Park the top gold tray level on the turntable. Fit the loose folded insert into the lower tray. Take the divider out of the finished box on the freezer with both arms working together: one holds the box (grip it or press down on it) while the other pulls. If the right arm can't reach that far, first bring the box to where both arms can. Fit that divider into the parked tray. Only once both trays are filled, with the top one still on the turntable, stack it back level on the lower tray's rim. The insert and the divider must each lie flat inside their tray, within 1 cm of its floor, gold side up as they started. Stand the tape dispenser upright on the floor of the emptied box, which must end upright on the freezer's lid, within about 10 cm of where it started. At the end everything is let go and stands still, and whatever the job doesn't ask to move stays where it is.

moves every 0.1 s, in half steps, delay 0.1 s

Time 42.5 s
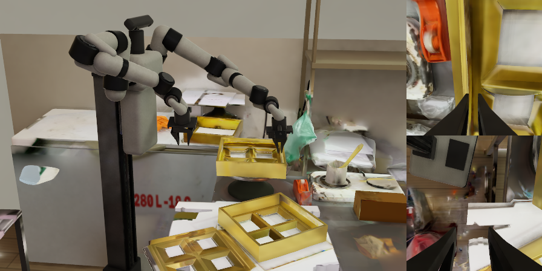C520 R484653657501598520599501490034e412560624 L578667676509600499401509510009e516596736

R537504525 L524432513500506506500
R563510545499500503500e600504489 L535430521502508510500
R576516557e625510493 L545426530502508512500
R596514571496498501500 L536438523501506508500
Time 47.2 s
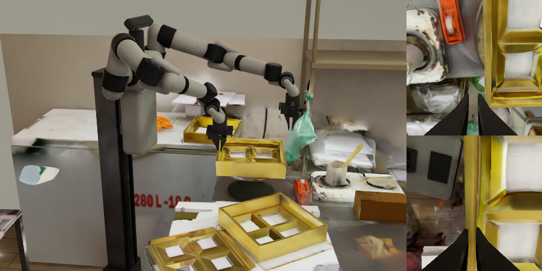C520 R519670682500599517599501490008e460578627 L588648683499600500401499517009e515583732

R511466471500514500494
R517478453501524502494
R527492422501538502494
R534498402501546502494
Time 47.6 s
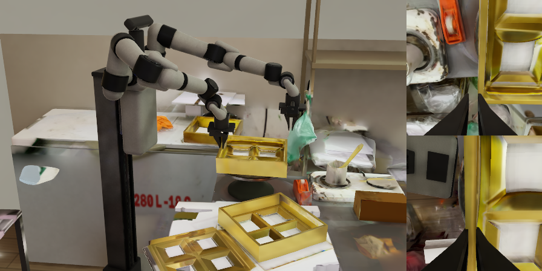C520 R523665675502599516597502477008e457576626 L588648683499600500401499517009e515583732

R542500382500556500494
R546500375502560499494
R547502372502562499494
R546504370503562501494
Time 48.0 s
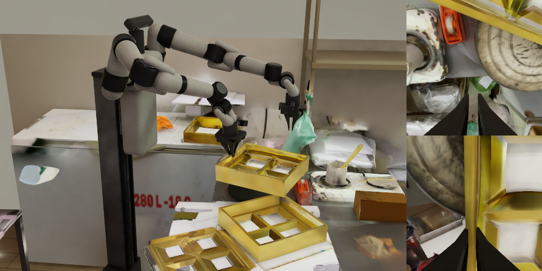C520 R533665651509599513581500441008e456579623 L588648683499600500401499517009e515583732

R543512373503556501494
R545518377503550501494
R540526400503540501494
R538530418504530501494
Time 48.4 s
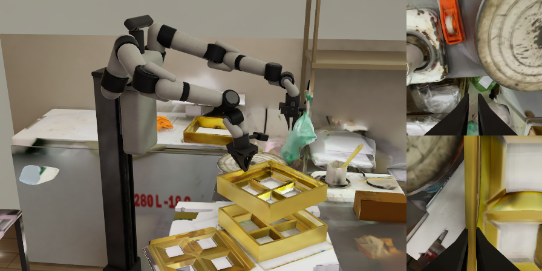C520 R542668623514599508553500415008e459584623 L588648683499600500401499517009e515583732

R528526443504518501494
R520518463503512501494
R513508489
R512498509e502512499
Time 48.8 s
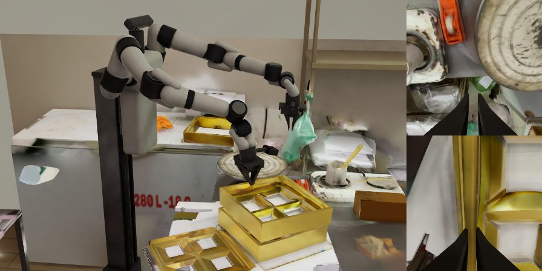C520 R545673613512599507543501410008e463589625 L588648683499600500401499517009e515583732

R505496509e496508495
R500498506
hold
hold
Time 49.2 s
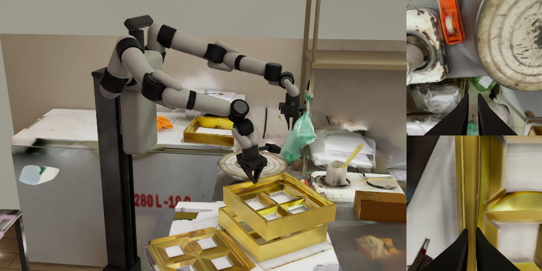C520 R547672615514599508545501411008e464590626 L588648683499600500401499517009e515583732

hold
hold
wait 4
R491510512
R485520523
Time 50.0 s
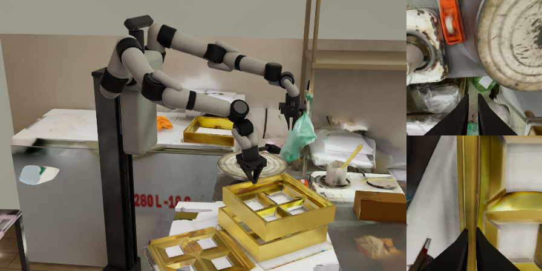C520 R546672616513599509545502411008e463590625 L588648683499600500401499517009e515583732

R487530522
R490532514
R495530504
R499528503
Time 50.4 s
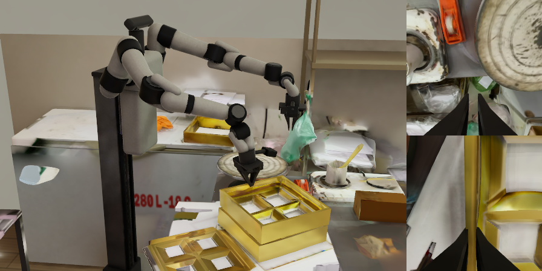C520 R544678619513599509545502411008e462593624 L588648683499600500401499517009e515583732

R503516501
R500510500
R500506500
R500506500
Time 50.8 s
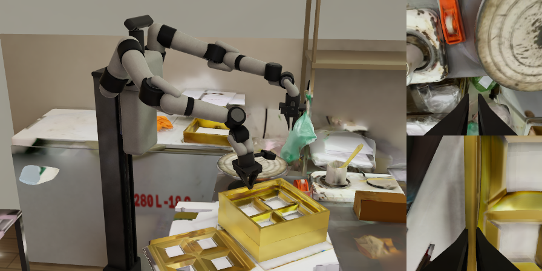C520 R544679619513599509545502411008e462594624 L588648683499600500401499517009e515583732

R500506500
R499506498
R499504498
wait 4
R501502502500500500536 L498500501502500499540
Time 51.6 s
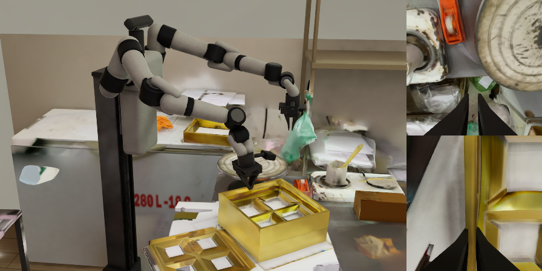C520 R544680618514599508544502410008e462594624 L588648683499600500401499517009e515583732

R501502502500500500536 L500500500502500499540
R501500502500500500528 L500498500499498498540
R505494502499498498508 L500500500500500500530
R505494502 L500500500500500500519
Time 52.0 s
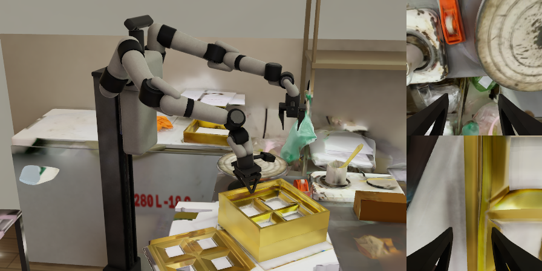C520 R543681618513599509544502410042e462594624 L587648682499600500401499517064e515583732

R504494501 L501500502500500500508
R504494501
hold
hold
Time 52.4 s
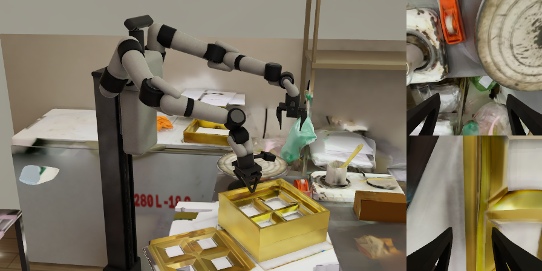C520 R544680618513599509544502410042e462594624 L587648683499600500401499517071e515583732

hold
R500478500
R498454501
R488436509496494495500
R469434509492490495500
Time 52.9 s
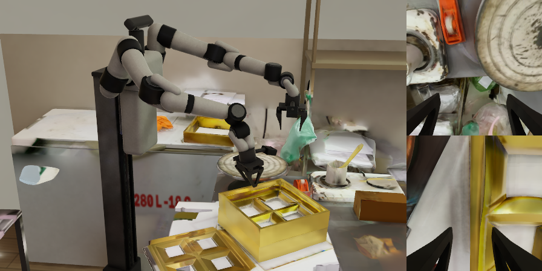C520 R545672621516598509548500412042e459590623 L587648682499600500401499517070e515583732

R450462514486482490500
R442484521483476487500 Le495490491
R428498535479468482500 Le494488489
R417498541475462479500 L505498502
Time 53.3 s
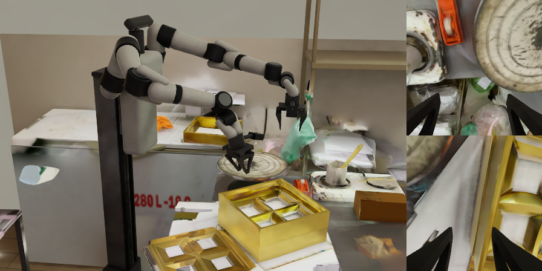C520 R534667628525597500563484424042e447583618 L588648684499600500401499515070e515582732

R414494544472460476500 L506518500493502494500
R418488538471460474500 L514538510488500491500
R426492542473458472500 L523558528484494491500
R433494539474458471500 L533576550482488492500
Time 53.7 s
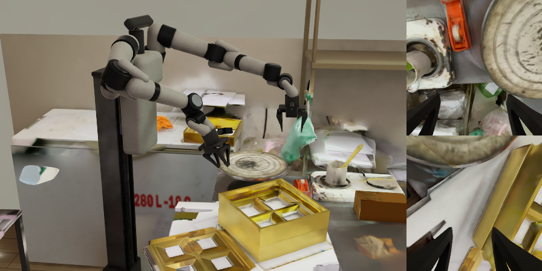C520 R518667640544590494577459452042e432577616 L590651682506599491402507518071e516585737

R447498536479460467500 L535582555482490492500
R459498534482460464500 L531576544481494490500
R472504529488460462500 L530570536479494489500
R479510529493458462500 L532570535479494490500
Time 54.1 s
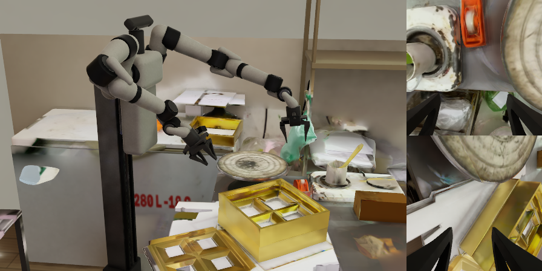C520 R509666650567574502573435481042e423575617 L597666690515597479402518512071e518594747

R491518522495460463500 L531576538479494490500
R497524516498462465500 L526578535479494490500
R502526518501460461500e508554486 L523584539479492490500
R502526529503458461500e481588477 L520586537477492489500
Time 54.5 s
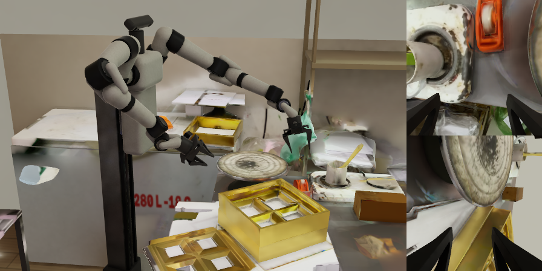C520 R509669654582552523553415502042e421581615 L603678695524590465404527506071e518604753

R496530525502460465500 L509586531477492489500
R480542522501460468500 L501588525479492489500
R475560524502462471500e430652494 L492582518481494490500
R474568533500460472500e428668513 L484578510482494492500
